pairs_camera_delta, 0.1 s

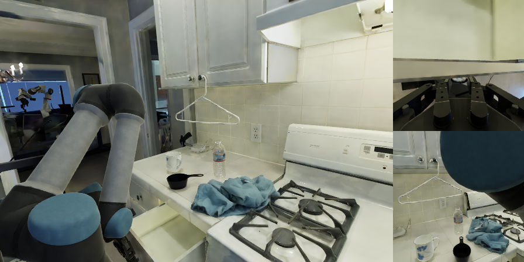R -223 454 670, 51 86 2, 57 -33 -75, 29. Camera 443, -6 -98 -21

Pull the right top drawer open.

position x=-7 y=+3 z=-6 rotation rx=-1.1 ry=+0.3 rz=+0.8 grip=+12
